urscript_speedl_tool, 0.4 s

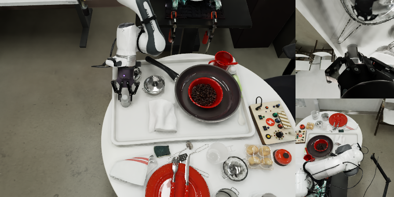R -119 937 474, -7 74 -67, 99 -1 -12, 42. Camera 980, -1 89 46, 100 1 0

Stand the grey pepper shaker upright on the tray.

speedl(in_tool([0.000, 0.001, 0.000, 0.01, 0.00, 0.00]), a=5)
rq_move(251)
